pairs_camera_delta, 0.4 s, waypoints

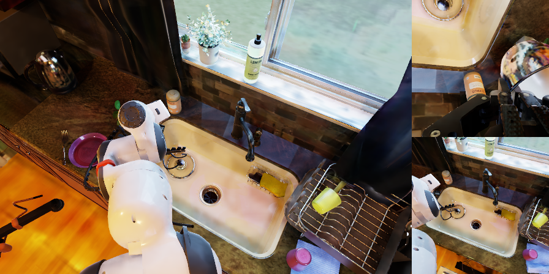R -216 -41 1001, -10 4 99, -96 -27 -9, 7. Camera 1074, 0 -55 -84

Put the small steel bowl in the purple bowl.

position x=-158 y=+18 z=+81 rotation rx=+0.9 ry=-4.6 rz=-5.1 grip=-7
